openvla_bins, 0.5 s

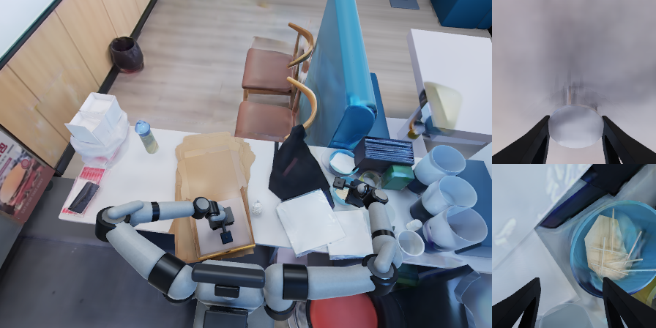R 448 143 1163, -9 31 95, 41 -86 32, 50. L -104 262 1165, -1 52 85, -95 26 -17, 42. Camera 1186, 1 -52 -86

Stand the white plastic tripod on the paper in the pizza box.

133 128 129 124 132 129 148 128 129 132 128 128 128 109
